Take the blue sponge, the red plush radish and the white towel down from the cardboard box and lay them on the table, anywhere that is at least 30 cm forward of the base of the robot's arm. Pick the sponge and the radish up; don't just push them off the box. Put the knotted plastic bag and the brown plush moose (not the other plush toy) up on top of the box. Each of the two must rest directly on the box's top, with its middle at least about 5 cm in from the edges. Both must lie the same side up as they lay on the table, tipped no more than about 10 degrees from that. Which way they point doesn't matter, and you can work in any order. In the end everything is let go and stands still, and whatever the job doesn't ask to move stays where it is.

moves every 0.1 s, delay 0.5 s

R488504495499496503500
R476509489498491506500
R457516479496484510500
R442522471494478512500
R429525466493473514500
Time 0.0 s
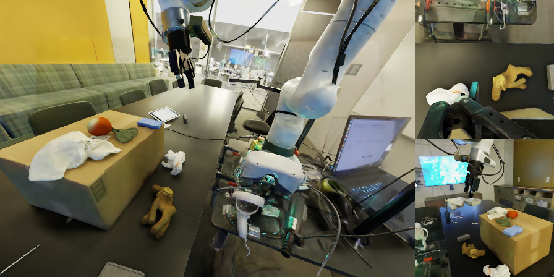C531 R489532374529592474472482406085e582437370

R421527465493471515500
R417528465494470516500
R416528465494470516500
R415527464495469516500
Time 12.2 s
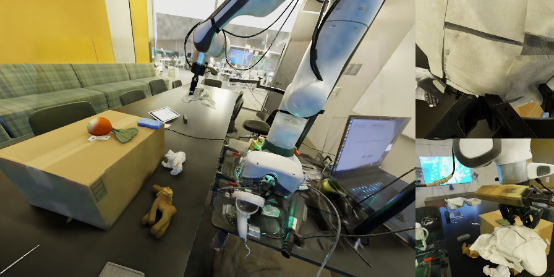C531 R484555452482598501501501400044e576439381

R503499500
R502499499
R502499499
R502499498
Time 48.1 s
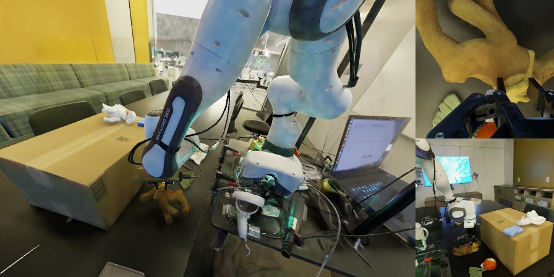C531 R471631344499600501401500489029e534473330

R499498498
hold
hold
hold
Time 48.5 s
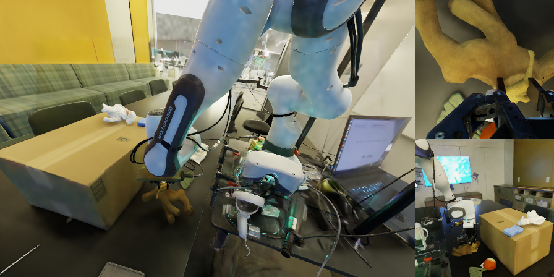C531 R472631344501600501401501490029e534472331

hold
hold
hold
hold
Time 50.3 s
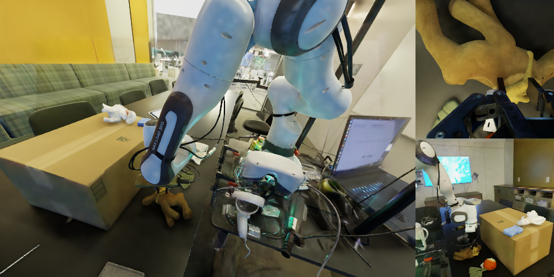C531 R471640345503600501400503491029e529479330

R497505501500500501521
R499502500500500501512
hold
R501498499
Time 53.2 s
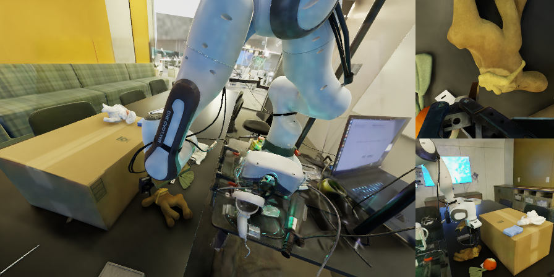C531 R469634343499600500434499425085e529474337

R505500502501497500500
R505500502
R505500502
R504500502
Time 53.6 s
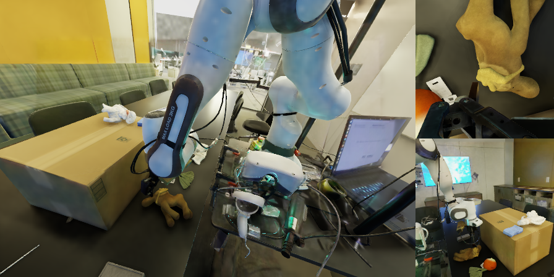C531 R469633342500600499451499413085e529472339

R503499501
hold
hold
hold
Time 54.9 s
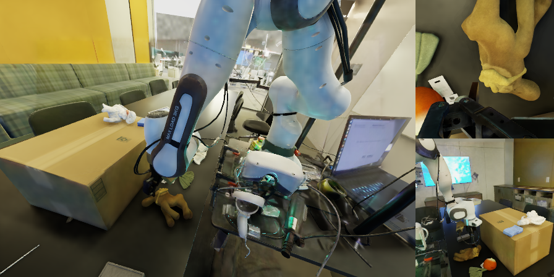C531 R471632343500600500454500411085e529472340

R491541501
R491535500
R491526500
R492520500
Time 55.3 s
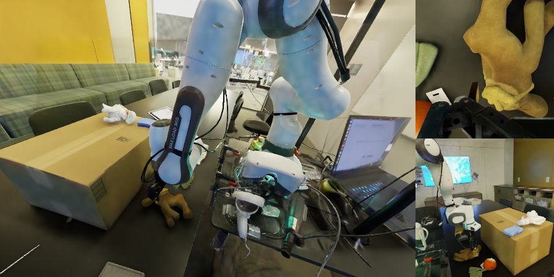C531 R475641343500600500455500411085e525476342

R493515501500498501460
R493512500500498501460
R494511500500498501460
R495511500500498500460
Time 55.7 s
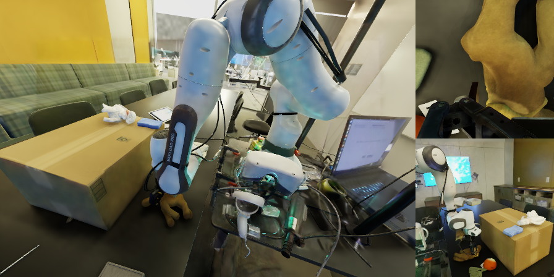C531 R475650343501600500455500411085e521484342

R496511501500498500460
R496509501500499500460
R497493501500500500460
R498476501
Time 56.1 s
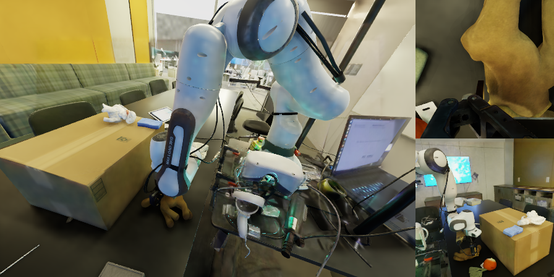C531 R474651343500600500456500410071e520486342

R499455501
R501437501
R506429501
R512427500
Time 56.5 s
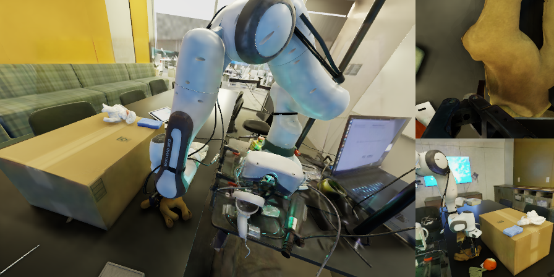C531 R473653343500600500457500410071e519487341

R517443499
R521460500500501497490
R522475502501502497490
R521483504501502497490
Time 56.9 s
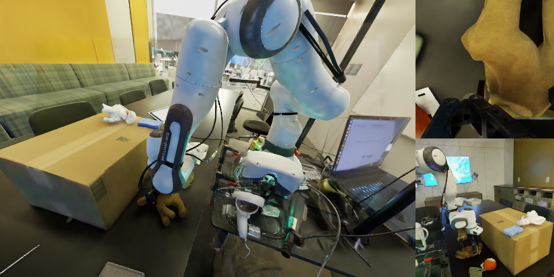C531 R468645343498600500457499410071e522482341

R518486504501502497490
R515486503501502497490
R513486502
R509487500
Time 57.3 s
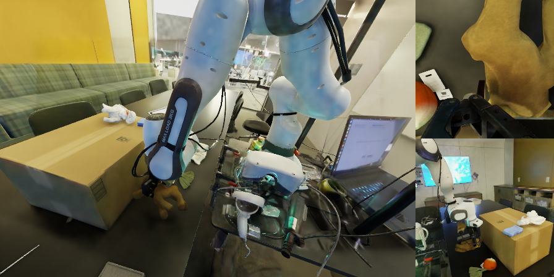C531 R468634342497600499458498409071e528473340

R505491499
R502495500
hold
R498503501
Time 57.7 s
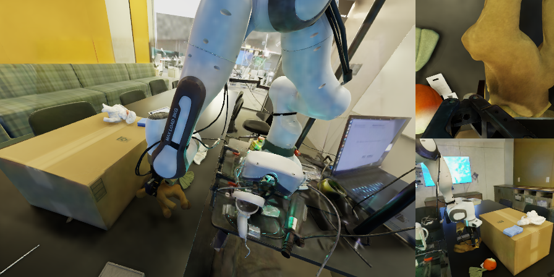C531 R471632343499600500457500410070e530471340

R498504501
R497504500
R497504500
R497504500
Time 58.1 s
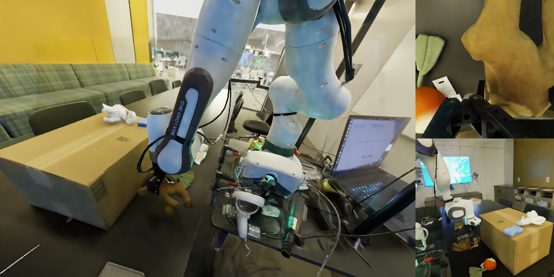C531 R473629343500600500457500410070e532468340

R497504500
R497504500
R497503500
R497503499
R497502499
R498501500
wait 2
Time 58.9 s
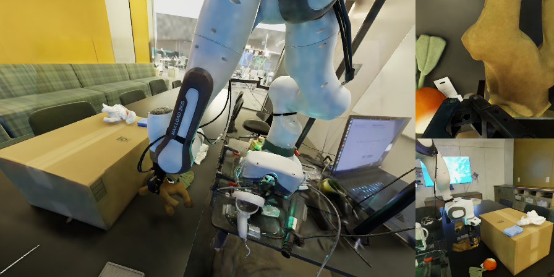C531 R473630343501600500457500410070e532468340

hold
hold
R500485500500501500490
R501470500500503500490
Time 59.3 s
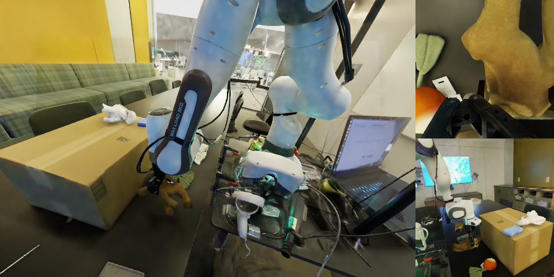C531 R473630343500600500457500410070e532469340

R502445499500505500490
R506423497499507500490
R512406494499509500490
R519398493498510499490
R521397494497511498490
R521400496497512498490
R507408503496513498490
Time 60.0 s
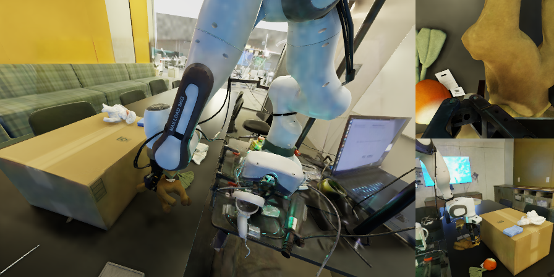C531 R469622345499600502454501411070e537463341

R493416509496515498490
R470439518496515498490
R449459525497514499490
R434485530499513499490
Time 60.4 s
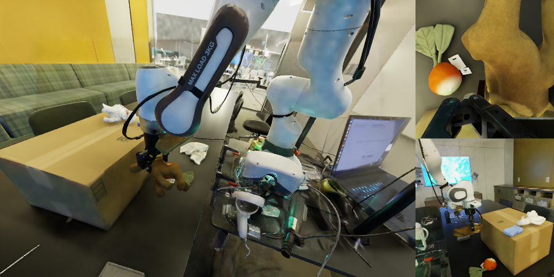C531 R468597344498600503447502415070e551451345

R425505531501511498490
R419520531502509497490
R415529529502508497490
R413531527501507497490
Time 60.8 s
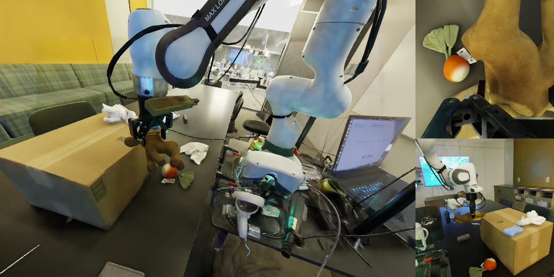C531 R463573349498600500436499423070e561443357

R413531526500506497490
R418526523499505497490
R424522520499505498490
R435519514498504499490
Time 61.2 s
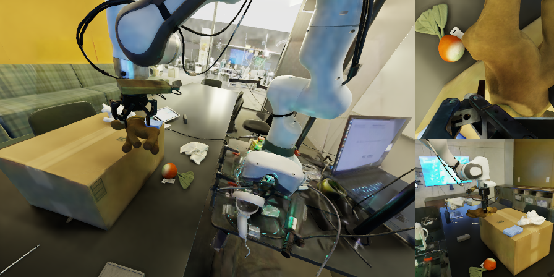C531 R443570361497600499425498433070e550449353

R444516509498503499490e458555519
R459518501498502499490
R471520496498502499490
R482518493
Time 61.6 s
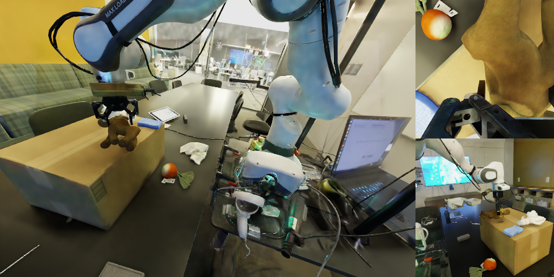C531 R419578373499600502419500441070e530467350

R488516490
R492510489
R493507489
R495506489497501500490
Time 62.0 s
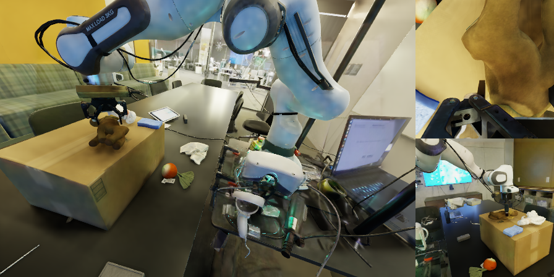C531 R408582378500600502418501443070e520479353

R495506489497501500490
R496506489497501500515
R496506489497501500515
R497506490497501500515
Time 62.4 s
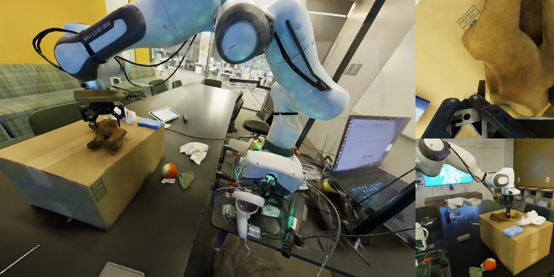C531 R405586378500600503418502443070e517483354

R498504492498501500509
R499501497
R499497500
R499495501
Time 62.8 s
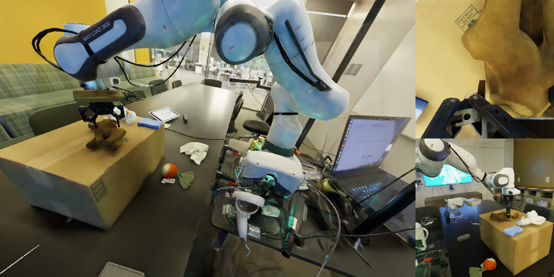C531 R405586378500600502418501443073e517484354

R500496501
R501497501
R502498501
R502499500
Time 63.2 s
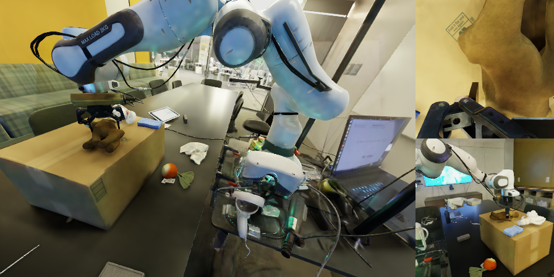C531 R404588375500600500418500443085e516485354

R502499500
R502499500
R502499500
R502499500
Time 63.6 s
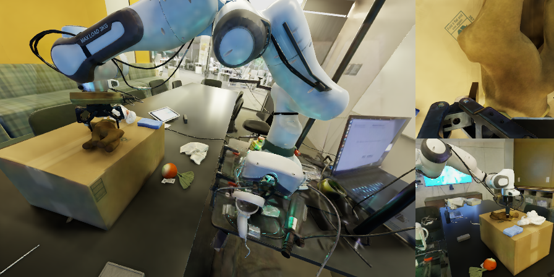C531 R403588375500600500417500444085e517485355

R502499500
R502499500
R502499500
R502484500
R502470500
R504455503500490500500
R506446506501481500500
R519453521502467499500
R532465535502457499500
R549483552501454499500
R561496562501455499500
R565505565500460500500
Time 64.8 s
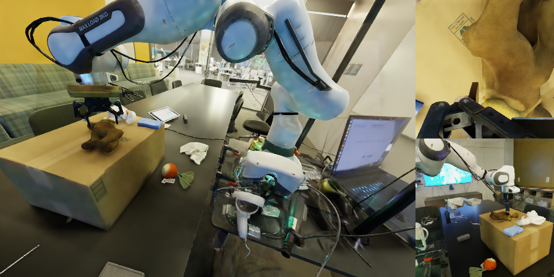C531 R403580375499600499419499441085e518482355

R567509563500463501500
R560510552500469501500
R553509543500474502500
R540507530500481502500
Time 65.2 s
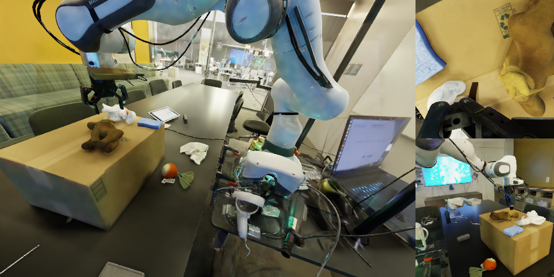C531 R412569388501600500451500413085e524471359

R529505521501485502500
R516503511501490502500
R507501505502492502500
R502501502502494502500
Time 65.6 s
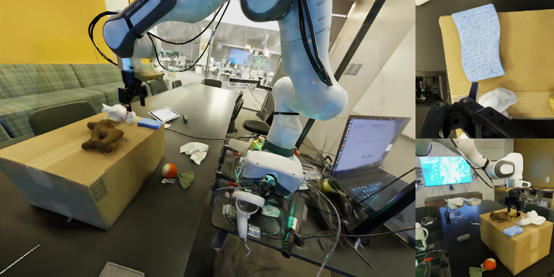C531 R428571405502600499476500403085e531462365

R499501502502495502500
R499501503502496502500
R499501504502497502500e504496506
R500500503502497502500
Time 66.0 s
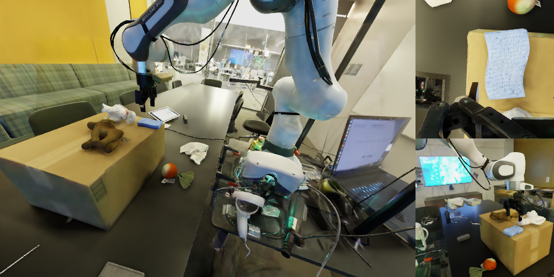C531 R437573411502600498488498401085e535457368

R500500502
R501499502
hold
hold
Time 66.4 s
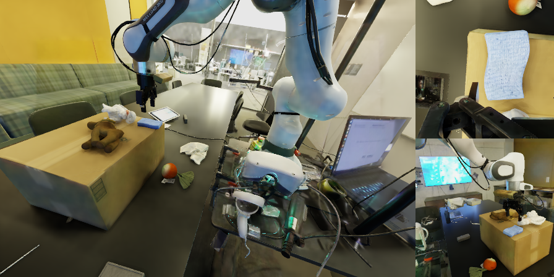C531 R437573411501600499490499401085e536457368

hold
hold
hold
R500516500
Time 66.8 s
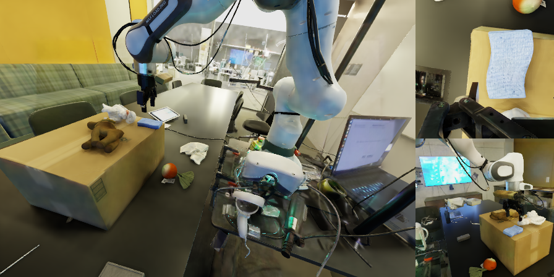C531 R437573412500600500492500400085e537456369

R500531499500502500500
R500544499
R498551500
R496548501
R495542501
R494533502
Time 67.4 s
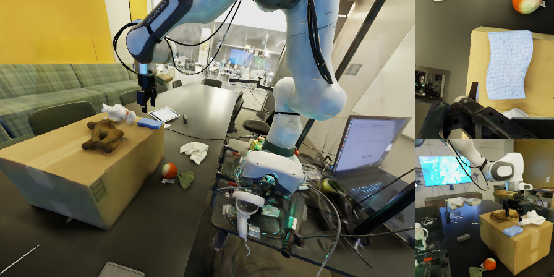C531 R437574412500600500492500400085e536457370

R494526501
R493517501
R493511501
R493507501499500501460
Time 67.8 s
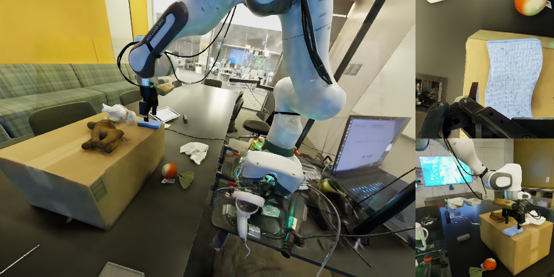C531 R438586411500600501491501400085e533460370

R493505501499500501460
R493505501499500501460
R494505502499500500460
R494505502500500500460
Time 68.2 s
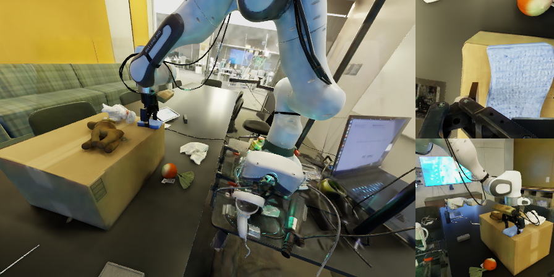C531 R439592411501600501491501400085e530463370

R496504502500500499460
R497503501500500499460
R499502501500500499460
R501490500
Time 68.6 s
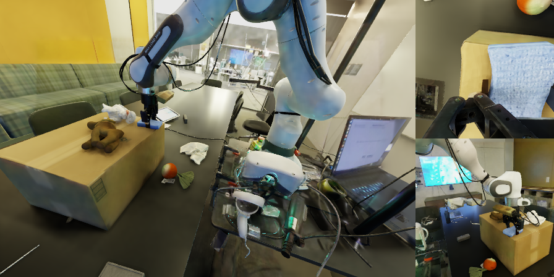C531 R438593411500600500491500400061e530463370

R502479500
R503468500
R504459500
R506463499
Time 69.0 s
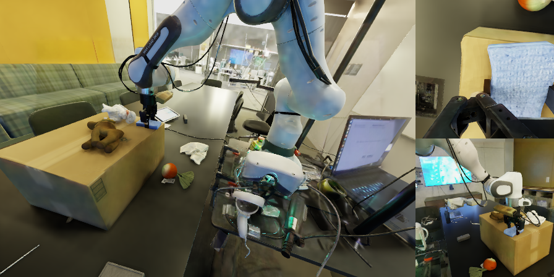C531 R436594411499600500491500400059e529464370

R509471498
R510481497
R511487497
R512490498
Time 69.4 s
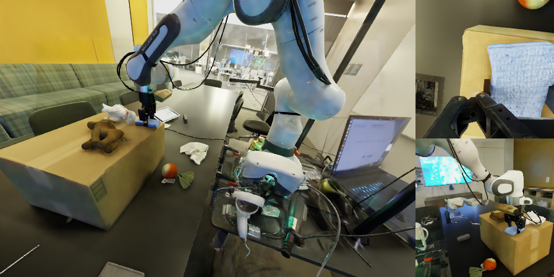C531 R435590412499600499491499400059e529464370

R511490498
R510490498
R509492497
R507495497
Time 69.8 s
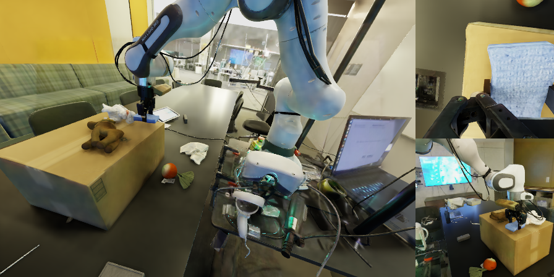C531 R434585412499600498491498400059e531462370

R505498498
R502500500
hold
R498502501
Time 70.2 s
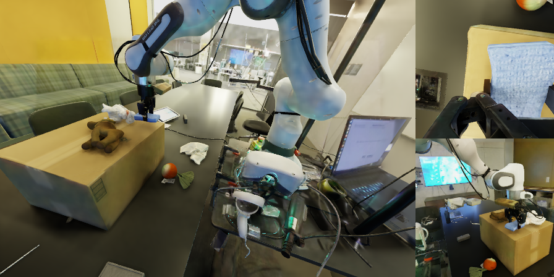C531 R436583412500600500492500400059e532461369

R498502501
R497501501
R497501501
R497501501
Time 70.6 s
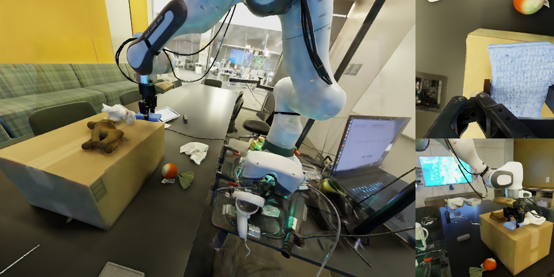C531 R438582411501600500491500400059e534459369

R497501501
R497501501
R497501501
R504496488
R510491474
R521486451
R533482433
R542480420
R549479415
R552484415
R554490417
R551509423
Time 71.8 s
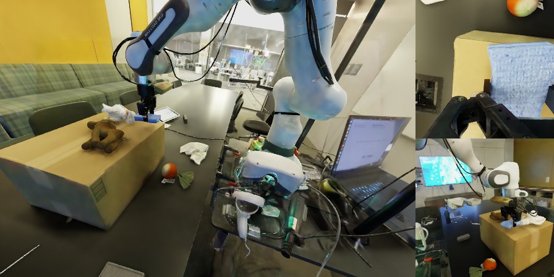C531 R439581404501600501491501400059e536457367

R548526427
R541548439
R535565450
R526578463
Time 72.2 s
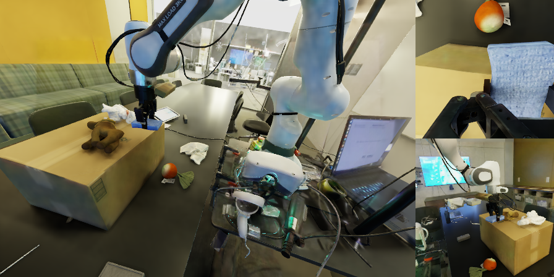C531 R450577376501600502491502400059e548449361

R518588473
R510595483
R505598489
R500599495e435563489
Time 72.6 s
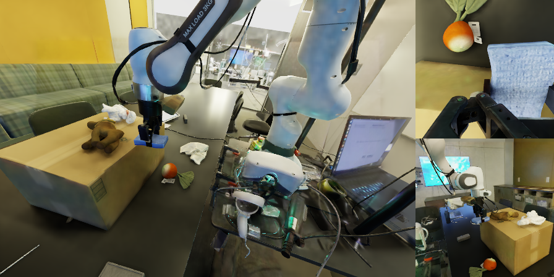C531 R461585357500600501492501400059e553447358

R495598498e436570496
R492591499
R491584500
R490571499
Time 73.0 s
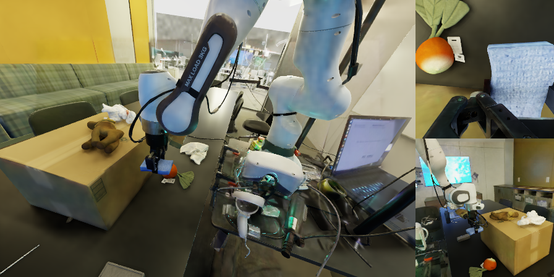C531 R468608347500600501490501400059e543455350

R491559498
R491547497
R492538497
R492528497
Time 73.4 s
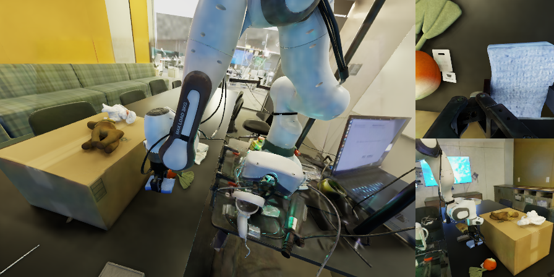C531 R470634347501600502491502400059e527471346

R493522498
R494515498
R495510498
R496507499
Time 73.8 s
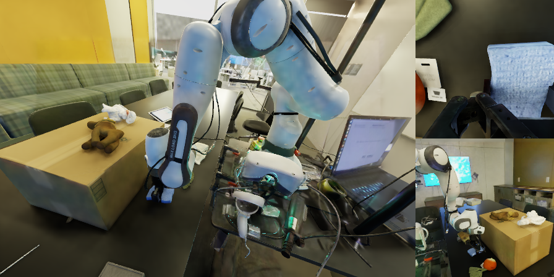C531 R470651347501600502491502400059e518486346

R497505499
R497504499498500501526
R498504500498500501526
R499503500499500500526
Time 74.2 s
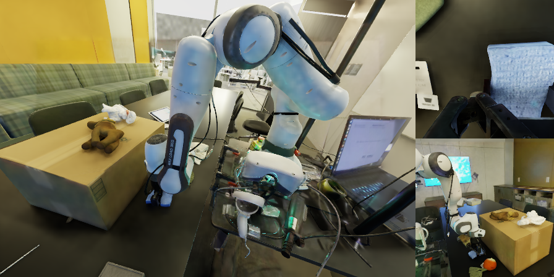C531 R469656347501600502491502400059e516491346

R500502500499500500519
R500501499500500500510
hold
hold
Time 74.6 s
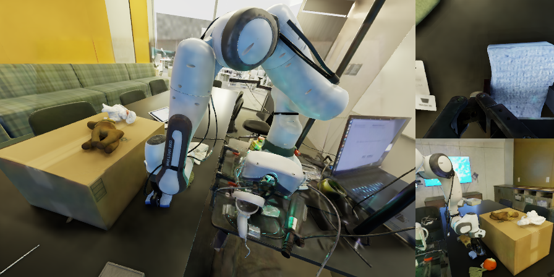C531 R468657346500600501491501400062e516492347

hold
hold
hold
R500486500
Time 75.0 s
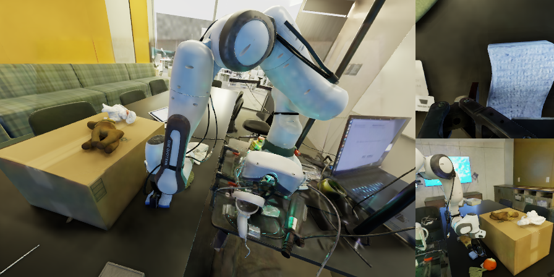C531 R468658346500600500491500400085e515493348

R500472500
R501449500
R503428502
R509418503
R513415503500500497500
R517427503500501497500
R519440504501501496500
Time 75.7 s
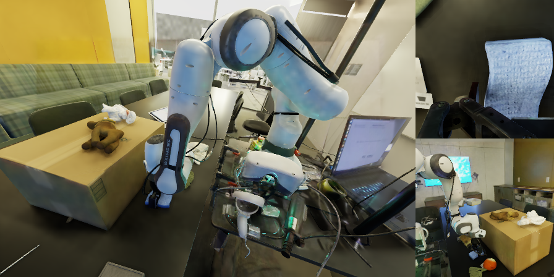C531 R466655346498600499491499400085e517489347

R520461505501502496500
R519477505501502496500
R517488505501502497500
R515493505502502497500
